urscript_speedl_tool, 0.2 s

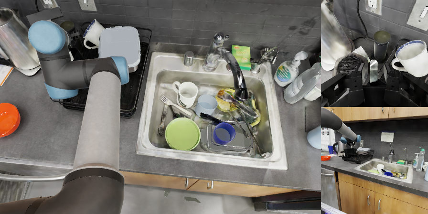R -355 559 552, -30 70 65, 91 0 42, 36. Camera 753, 0 89 45, 100 0 0

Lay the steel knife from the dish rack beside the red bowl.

speedl(in_tool([0.001, -0.002, 0.011, 0.00, 0.00, 0.00]), a=5)
rq_move(147)
